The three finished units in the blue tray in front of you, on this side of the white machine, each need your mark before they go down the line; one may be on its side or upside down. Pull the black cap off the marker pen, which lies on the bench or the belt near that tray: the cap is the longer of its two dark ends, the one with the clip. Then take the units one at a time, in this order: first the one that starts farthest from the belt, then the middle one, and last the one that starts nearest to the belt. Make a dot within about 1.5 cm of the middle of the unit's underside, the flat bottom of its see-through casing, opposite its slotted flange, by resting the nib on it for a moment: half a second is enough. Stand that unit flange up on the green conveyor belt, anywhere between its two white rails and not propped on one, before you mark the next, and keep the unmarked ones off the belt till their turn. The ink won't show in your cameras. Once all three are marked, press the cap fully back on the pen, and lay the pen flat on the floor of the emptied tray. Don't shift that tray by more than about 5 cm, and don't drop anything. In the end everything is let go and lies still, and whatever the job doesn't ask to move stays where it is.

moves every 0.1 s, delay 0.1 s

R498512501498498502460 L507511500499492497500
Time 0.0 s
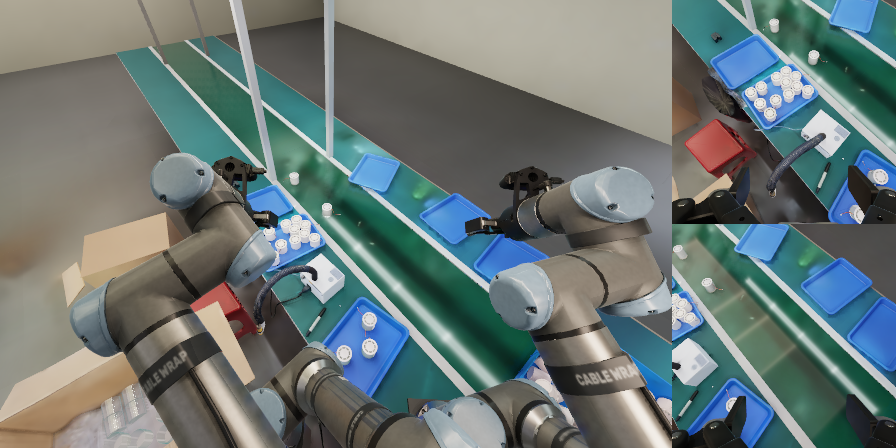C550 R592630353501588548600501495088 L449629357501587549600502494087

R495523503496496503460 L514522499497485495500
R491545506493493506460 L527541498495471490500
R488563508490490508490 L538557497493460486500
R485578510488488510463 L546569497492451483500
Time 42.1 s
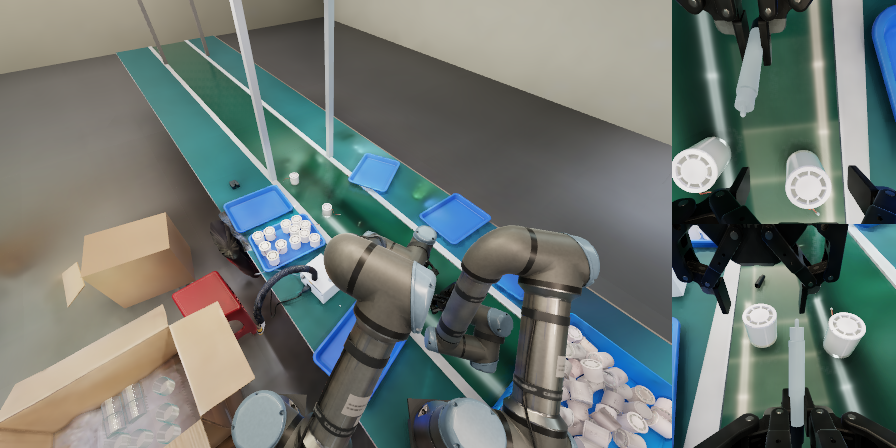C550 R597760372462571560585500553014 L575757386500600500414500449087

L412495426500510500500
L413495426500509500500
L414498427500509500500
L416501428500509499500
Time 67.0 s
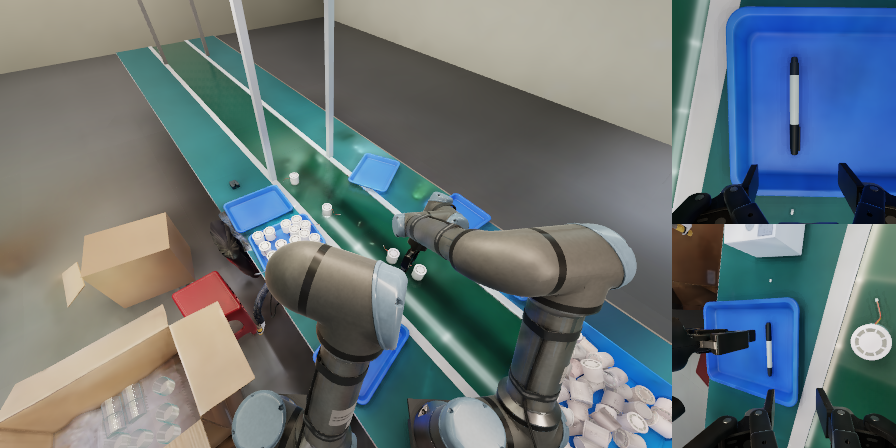C550 R566729382468585458552553567040 L532755352500600500439500421075

L500483499500500500511
L500491500
L500495500
L500497500
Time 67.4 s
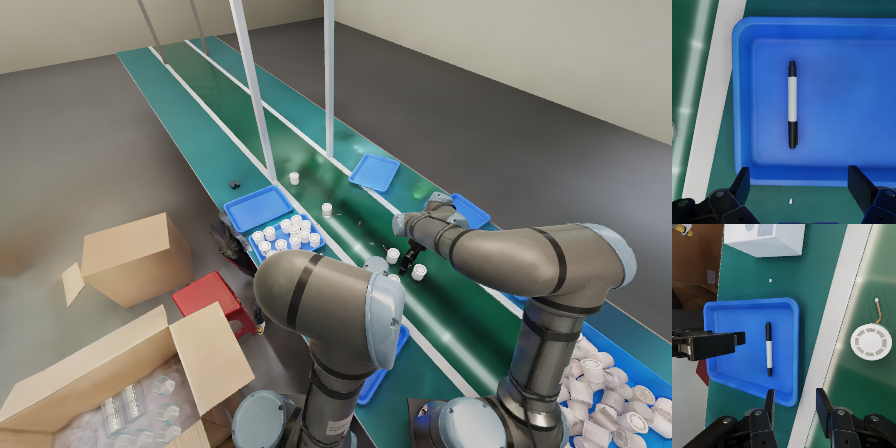C550 R566729382468585458552553567040 L532750352500600500439500421087

hold
hold
hold
hold
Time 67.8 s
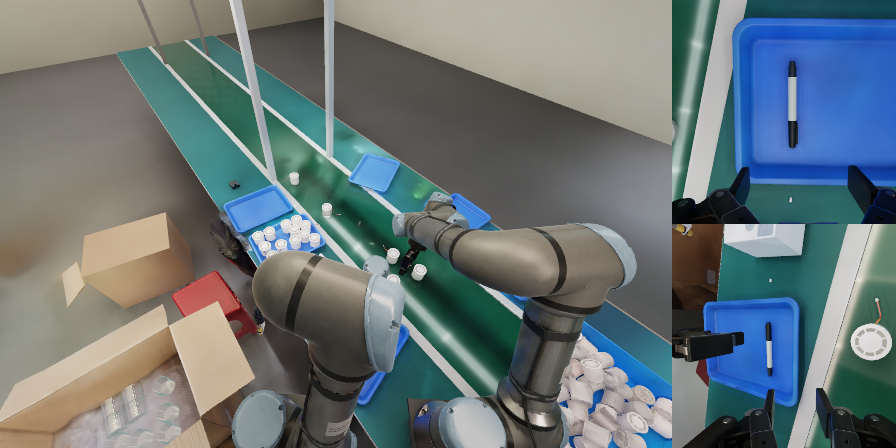C550 R566729382468585458552553567040 L532749352500600500439500421087

hold
hold
hold
hold
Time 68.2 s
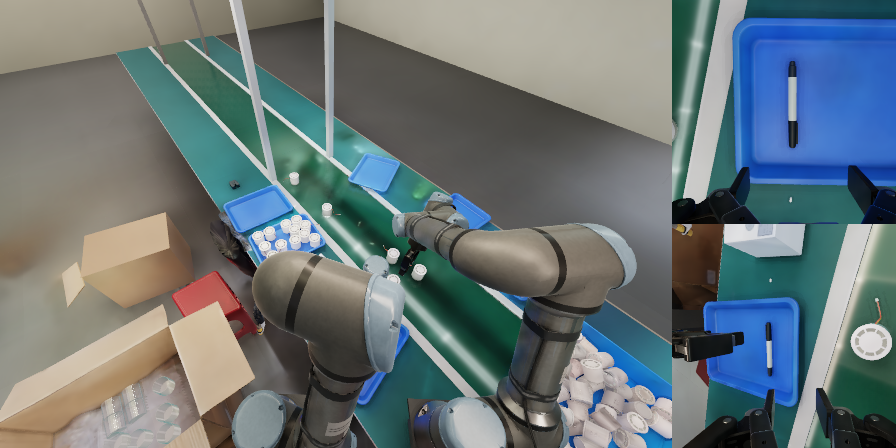C550 R566729382468585458552553567040 L532749352500600500439500421087

hold
hold
hold
hold
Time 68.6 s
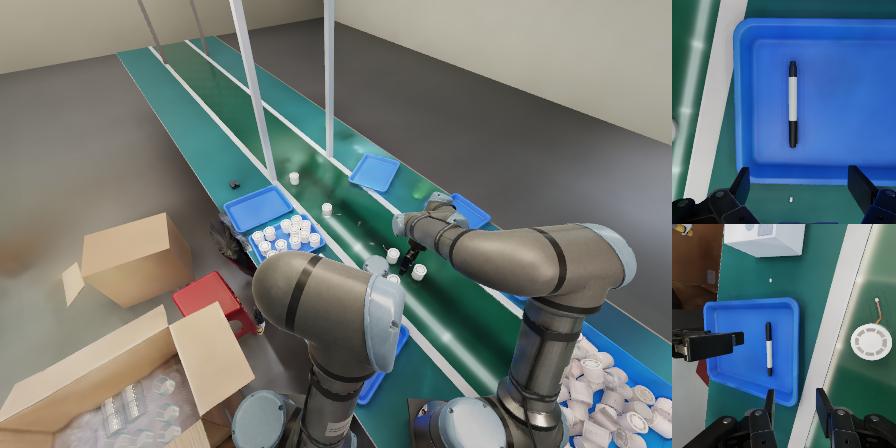C550 R566729382468585458552553567040 L532749352500600500439500421087

hold
hold
hold
hold
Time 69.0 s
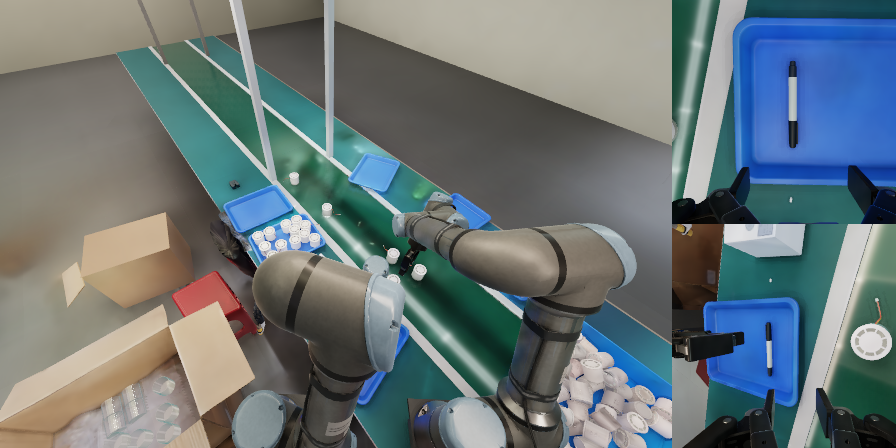C550 R566729382468585458552553567040 L532749352500600500439500421087

done
